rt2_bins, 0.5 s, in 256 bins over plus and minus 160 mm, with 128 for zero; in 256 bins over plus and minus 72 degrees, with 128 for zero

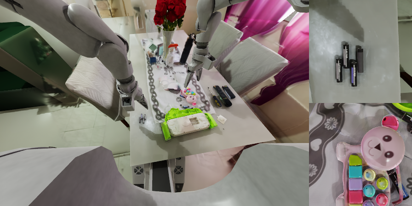R 506 -255 114, -15 -9 -98, -52 85 0, 118. L 297 134 122, 0 1 -100, -8 100 1, 118. Base. Head 0 58. Camera 47 24 588, 52 0 -85, -1 -100 -1

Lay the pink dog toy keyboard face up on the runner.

0 157 148 162 129 128 128 0 128 128 128 128 128 128 0 128 128 128 128 128
